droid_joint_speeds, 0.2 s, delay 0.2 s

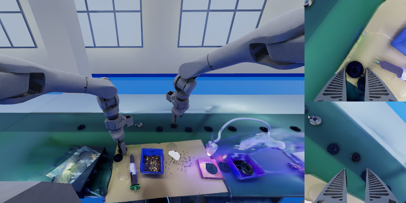R joints 26 -19 -133 -78 122 -44 -23, 424 -138 126, 45 -7 -89, 55 -76 34, 57. L joints -10 40 116 -87 -79 63 -15, 267 207 19, 4 -5 -100, -79 -61 0, 56. Base. Camera -244 25 602, 89 0 -46, 0 -100 0

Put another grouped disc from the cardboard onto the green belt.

[0.00, 0.00, 0.00, 0.00, 0.00, 0.00, 0.00, 0.52, 0.00, -0.01, 0.01, 0.00, 0.00, -0.01, 0.00, 0.75, 0.000, 0.000, 0.00]
